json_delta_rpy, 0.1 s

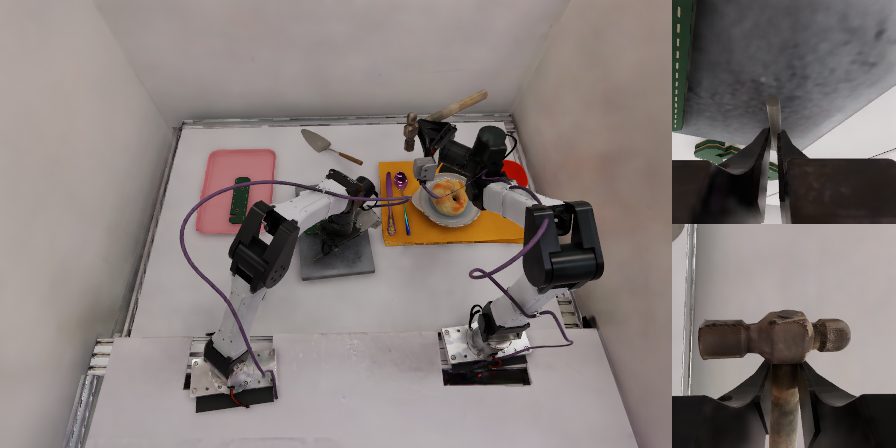R 476 -205 273, 68 73 -6, 9 0 100, 20. L 277 52 49, -4 7 -100, -90 -44 0, 8. Camera -148 63 954, 49 -4 -87, -11 -99 -2

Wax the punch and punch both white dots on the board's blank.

{"right": {"grip": 0.00}, "left": {"position": {"x": -0.4, "y": 0.1, "z": -1.0}, "grip": 0.00}}
